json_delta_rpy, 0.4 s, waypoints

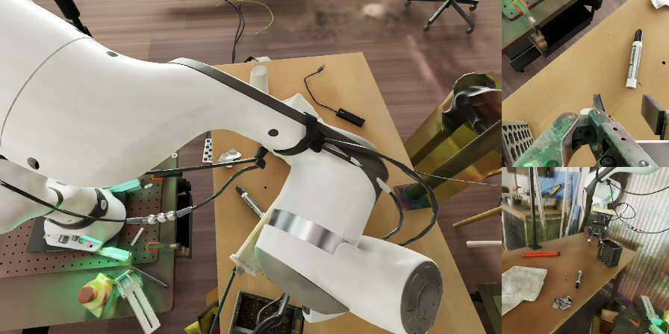R 477 -134 155, -33 39 -86, 65 75 10, 43. Camera 432 -267 724, 3 47 -88, 100 -6 0

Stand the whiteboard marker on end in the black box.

{"arm": {"position": {"x": 17.6, "y": 66.9, "z": -78.5}, "rotation": {"roll": 5.8, "pitch": 15.0, "yaw": -11.3}}}
